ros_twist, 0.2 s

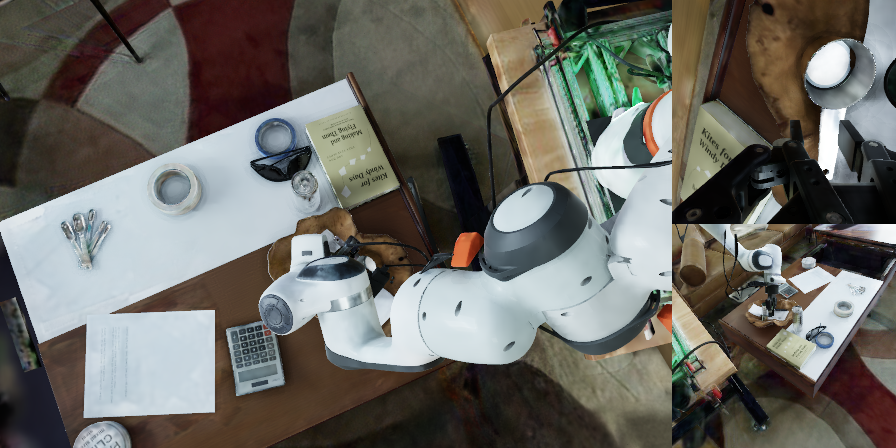R 478 12 68, -46 -33 -82, 66 50 -57, 33. Camera 548 186 1271, -4 -20 -98, -98 21 0

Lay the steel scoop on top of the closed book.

twist: {linear: {x: -0.006, y: -0.004, z: -0.011}, angular: {x: 0.00, y: -0.01, z: 0.02}}
gripper: {position: 0.033}
